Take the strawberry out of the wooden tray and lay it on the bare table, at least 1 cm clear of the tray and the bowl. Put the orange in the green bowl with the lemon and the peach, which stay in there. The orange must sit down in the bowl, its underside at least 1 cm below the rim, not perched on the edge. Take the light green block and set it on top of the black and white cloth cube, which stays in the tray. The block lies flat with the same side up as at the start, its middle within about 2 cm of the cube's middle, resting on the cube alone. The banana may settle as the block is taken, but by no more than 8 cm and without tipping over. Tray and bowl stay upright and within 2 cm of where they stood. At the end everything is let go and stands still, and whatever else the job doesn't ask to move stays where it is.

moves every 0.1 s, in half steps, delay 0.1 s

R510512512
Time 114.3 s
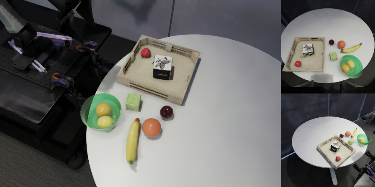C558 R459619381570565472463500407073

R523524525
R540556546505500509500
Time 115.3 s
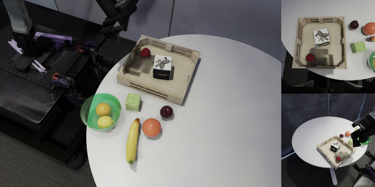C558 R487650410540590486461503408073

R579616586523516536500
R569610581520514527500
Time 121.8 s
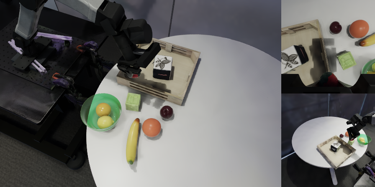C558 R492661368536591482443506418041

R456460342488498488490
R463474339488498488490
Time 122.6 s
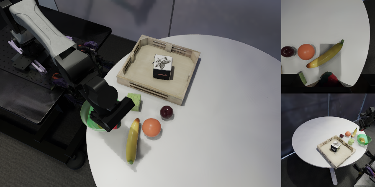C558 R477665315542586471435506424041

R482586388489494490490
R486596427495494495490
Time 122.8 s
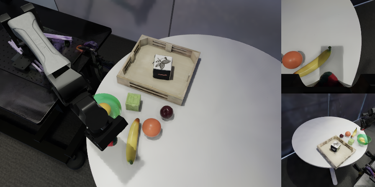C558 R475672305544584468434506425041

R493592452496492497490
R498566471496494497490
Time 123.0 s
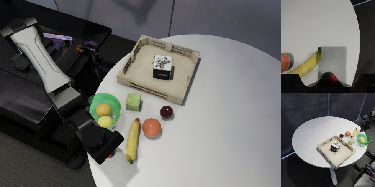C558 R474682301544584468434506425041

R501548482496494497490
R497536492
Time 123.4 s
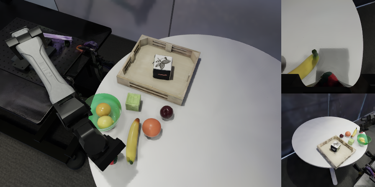C558 R475687299547582467436506424041

R490528501
R490518499
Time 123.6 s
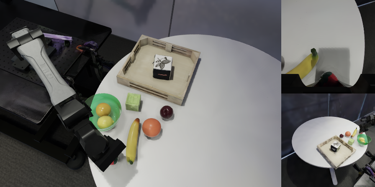C558 R475688299547582467436506424041

R490514499
R492514499
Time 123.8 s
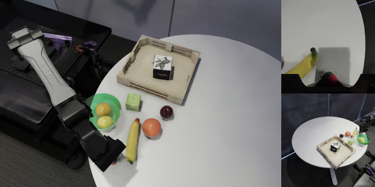C558 R475688299547582467436506423041

R492514499
R492510499
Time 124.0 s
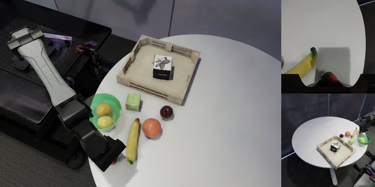C558 R475689299547582468436506423041

R492508497
R494506497
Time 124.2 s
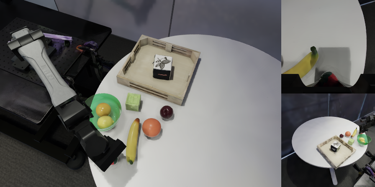C558 R475690299547582468437506422041

R495502495
R496500497
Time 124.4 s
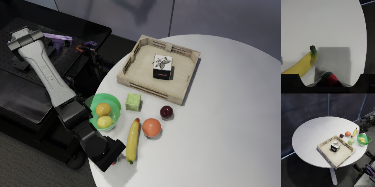C558 R474690299547583468437506422041

hold
hold
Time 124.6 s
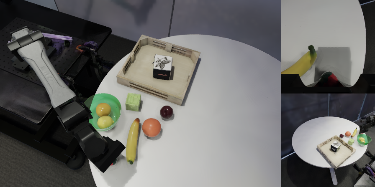C558 R474690299547583468437506423041

hold
R502500500500500500524
R502500500500500500524
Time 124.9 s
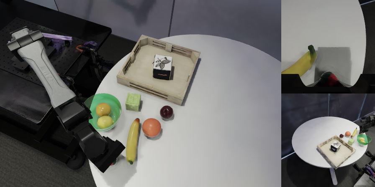C558 R474690299547583468437506423042

R514436498493498495523
R527372494485498490500
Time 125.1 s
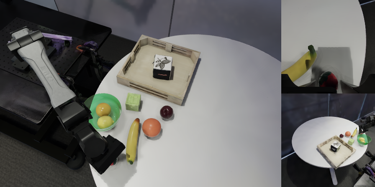C558 R474690299546583468437506423067

R533330507486494488508
R542286506478492483511
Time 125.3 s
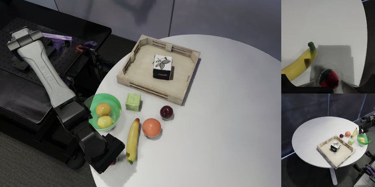C558 R472689302544585472437507423068

R575276529469478475506
R595292556466466473500
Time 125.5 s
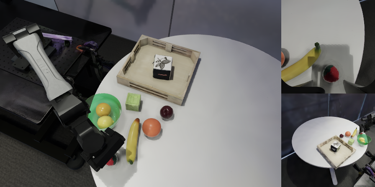C558 R475677302547583469439506421075

R612354595469454473500
R614418621473448478500
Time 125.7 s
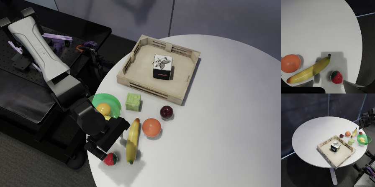C558 R487662309560573467451501413075

R598474621482454485500
R581496609487464490500
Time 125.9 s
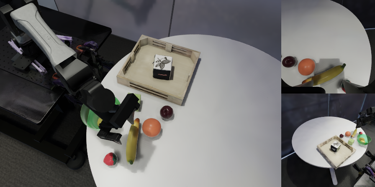C558 R494663317565570471461499408075

R562508576493478495500
R551514552496490497500
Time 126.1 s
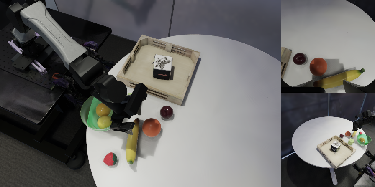C558 R499667325567570476468499405075

R536532529500496502500
R521564521503500507500
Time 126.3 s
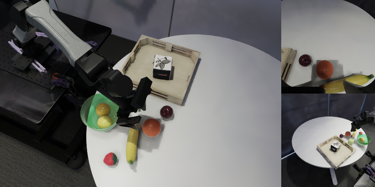C558 R503669329569569478471498404075

R510556512503502507500
R505526505
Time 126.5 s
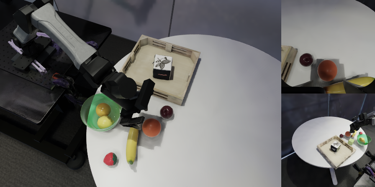C558 R503675329567571480472499404075

R506496501
R508486501
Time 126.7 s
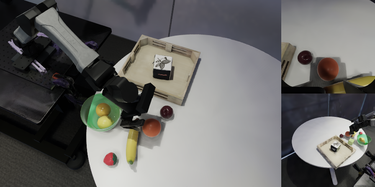C558 R503676329567572480472500404075

R506488501
R506488501
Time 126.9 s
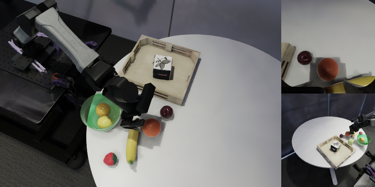C558 R503676329567572479471499404075

R506488503
R504488501
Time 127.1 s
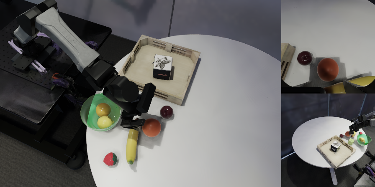C558 R504676330566572479470499404075

R504488499
R502488498
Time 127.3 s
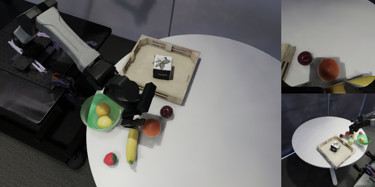C558 R504676330566572479470499405075

R502488498
R502488498
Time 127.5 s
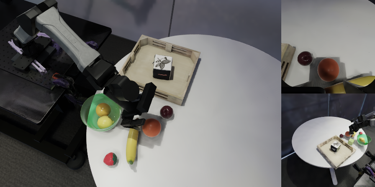C558 R504676330566572478470499405075

R502488498
R502488498
R502488498
R502488498
R502490498
R502490498
R509500495
R517510492
R528526490
R536544487
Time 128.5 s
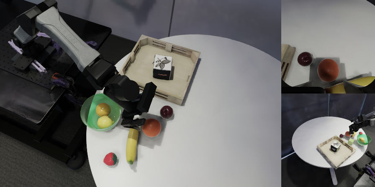C558 R507673328569569477470498405075

R536574491
R527602496507500509500
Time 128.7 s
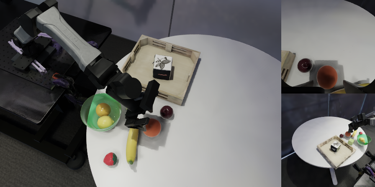C558 R510673327570567476470497405075

R516600498508500511500
R512584500507502509500
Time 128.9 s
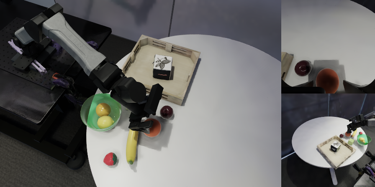C558 R512679327569569477471498404075

R506562501505502507500
R502548500505502507500
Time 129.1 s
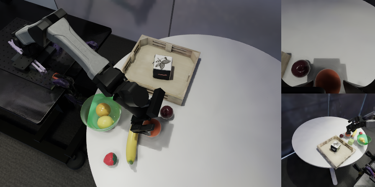C558 R512681327569569477470498405075

R500546502505500507500
R498550502505500507500
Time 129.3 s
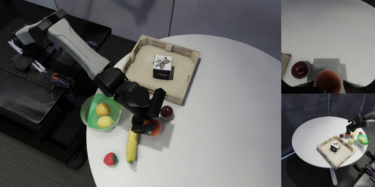C558 R513679326569568477470498405075

R495556505505500507500
R493558505505500509500
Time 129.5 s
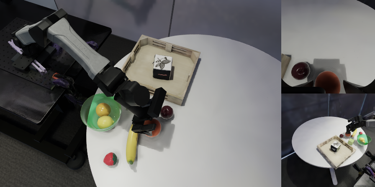C558 R513680326569569477470498405075

R493552505505500507500
R495532503
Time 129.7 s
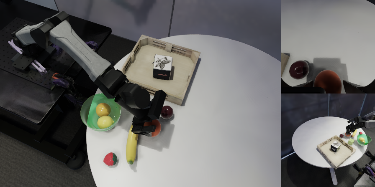C558 R512685327567571478470499405075

R500508500
R502492498
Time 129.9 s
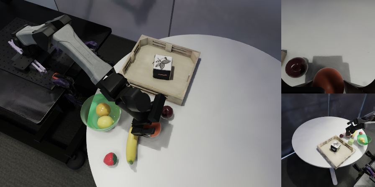C558 R512688327566572479470499405075

R502492498
R502492498
R502492498
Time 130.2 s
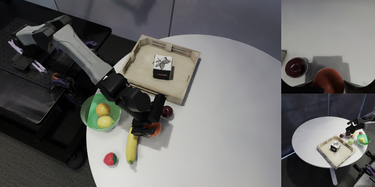C558 R512687327567571479470499405075

R502494500
R502494500
R502494500
R500494500
R500494500
R500494500
R500494500
R500496500
R500494500
R500496500
R500496500
R500496500
R500496500
R500496500500500500460
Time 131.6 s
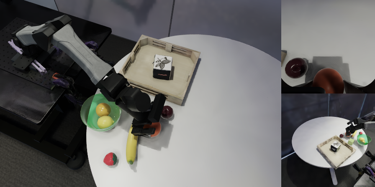C558 R512687327567571478470499405075

R500496500500500500460
R500496500500500500460
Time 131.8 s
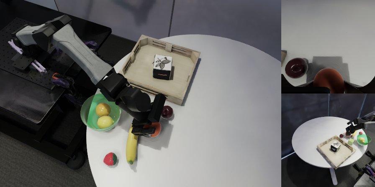C558 R512687327567571479470499405067

R500496500500500500460
R509432495495500493460
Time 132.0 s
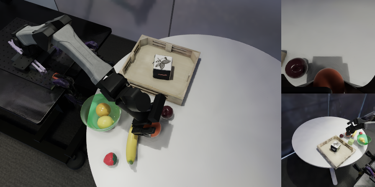C558 R512687327567571479470499405066

R518368488492500489460
R506322487491496493490
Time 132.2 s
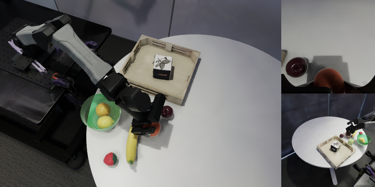C558 R511685328565574480470500405066

R499290480487494492490
R462298497485480506490
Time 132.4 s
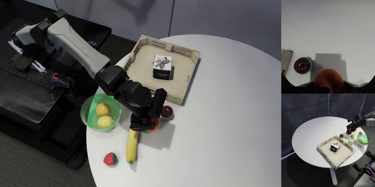C558 R510671328564575481471500404066

R425328515485468520490
R390380533487456533490
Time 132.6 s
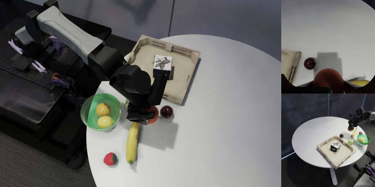C558 R504656332559579484476498403066

R374416536487450536490
R358458532488446541490
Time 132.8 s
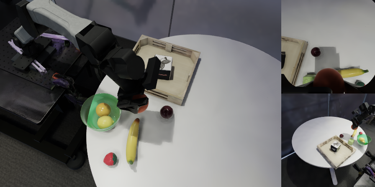C558 R493648337551586490487496401066

R350488531490442543490
R352544515491444545490
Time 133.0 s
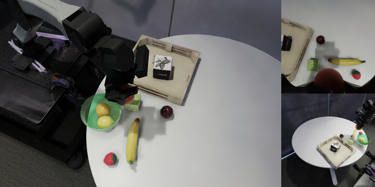C558 R481644341542591495501494400066

R359584498491448545490
R384608477493460535490
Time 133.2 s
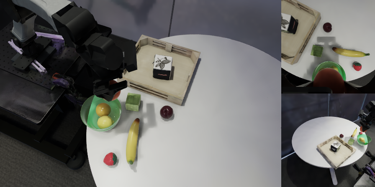C558 R470649343532595499514495401066

R408610467494470525490
R434598466497480518490
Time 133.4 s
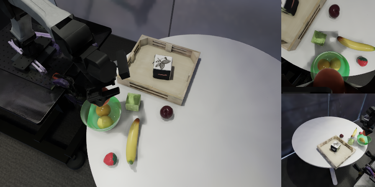C558 R462661340524597501523496403066

R447588476500486514490
R464580483503490510490
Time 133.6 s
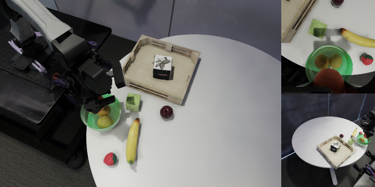C558 R459665338523597500525495403066

R465586493508492513490
R472570498508494513490
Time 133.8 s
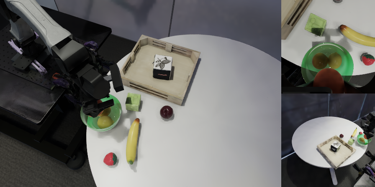C558 R458668338522598500526494404066

R476560501510496514490
R477550503508496511490
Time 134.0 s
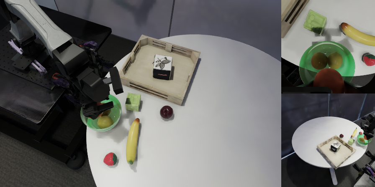C558 R457670337521598501527496404066

R480542501507498509490
R480540501507498509490
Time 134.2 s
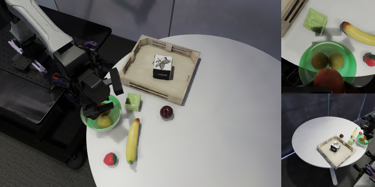C558 R457671338520598502527496404066

R480540501507498509490
R484536502507498509490
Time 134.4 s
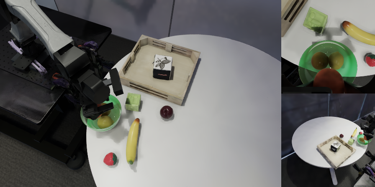C558 R456672337519598503527497404066

R488526502505498507490
R496510501
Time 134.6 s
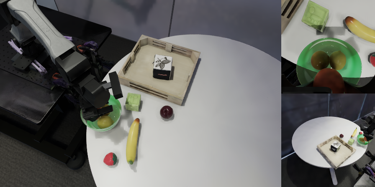C558 R455676338517598504528500404066

hold
hold
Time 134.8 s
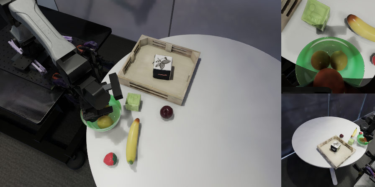C558 R455676338516599505528500404066

hold
R500498498500500500514
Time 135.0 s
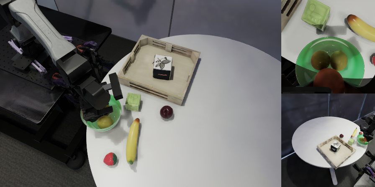C558 R455676338516599505528500404066

R500498498498500498509
R513442494491500491509
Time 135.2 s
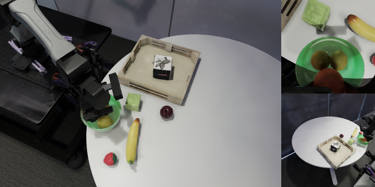C558 R455676338516599505528500404071

R523386495486498486500
R536350503482506481500
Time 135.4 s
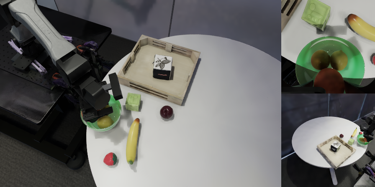C558 R453675339513599507528503404075

R554324502478516473500
R561348515478538471500
